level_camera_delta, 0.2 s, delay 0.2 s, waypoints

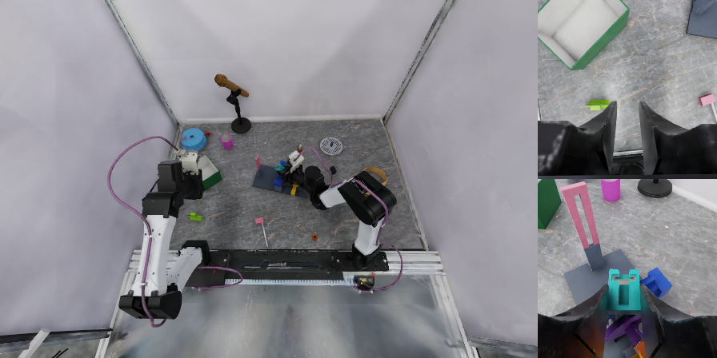R 14 858 540, -68 13 72, 72 -1 69, 32. L -288 736 393, 8 70 71, 99 1 -11, 22. Camera 971, -4 87 50, 100 5 0

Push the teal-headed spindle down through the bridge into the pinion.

R502504501498501499520 L500500500500500500501
